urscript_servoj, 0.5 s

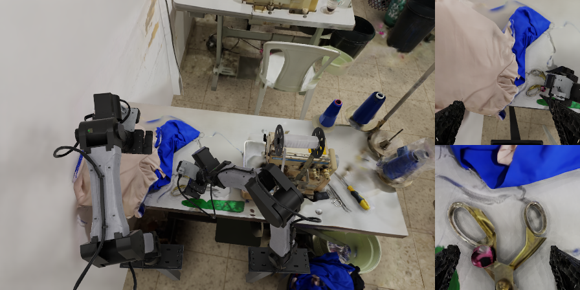R joints 44 108 58 -8 -18 -27, 273 111 27, 15 56 -81, 97 -25 0, 94. L joints 12 77 98 -85 6 10, 271 263 309, 44 -1 -90, 0 -100 1, 94. Camera -138 17 988, 52 -1 -85, 2 -100 3
servoj([0.7620, 1.8801, 1.0080, -0.1483, -0.3172, -0.4708]) # right
rq_move(0) # right
servoj([0.2066, 1.3443, 1.7150, -1.4838, 0.1000, 0.1739]) # left
rq_move(0) # left

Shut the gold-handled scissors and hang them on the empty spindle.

servoj([0.7614, 1.9195, 1.0096, -0.1366, -0.3127, -0.4626]) # right
rq_move(49) # right
